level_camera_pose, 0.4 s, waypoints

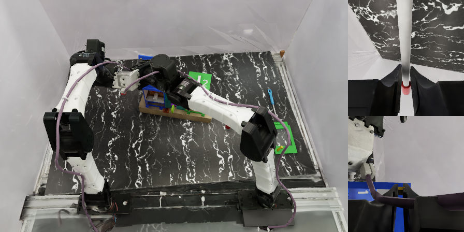R -144 639 604, -75 21 62, 4 -93 36, 9. L -311 768 626, 5 92 40, -17 40 -90, 11. Camera 967, -2 86 51, 100 3 0
R464660401425521562504407536009 L422692407505592540483540410011

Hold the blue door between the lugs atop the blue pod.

R464660401425521562504407536000 L427693406510587548483549414000
